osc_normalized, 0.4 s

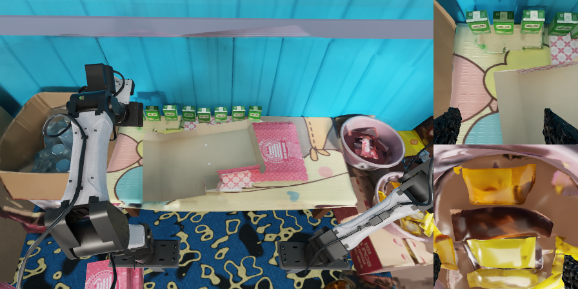R 193 -632 63, -3 6 -100, -17 -98 -5, 93. L 338 306 264, 57 0 -82, 0 -100 0, 64. Camera -147 49 854, 55 -1 -83, 1 -100 1

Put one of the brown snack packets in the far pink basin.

[0.008, 0.000, -0.088, 0.000, 0.000, 0.003, -1.00, 0.000, 0.000, 0.000, 0.000, 0.000, 0.000, -0.36]
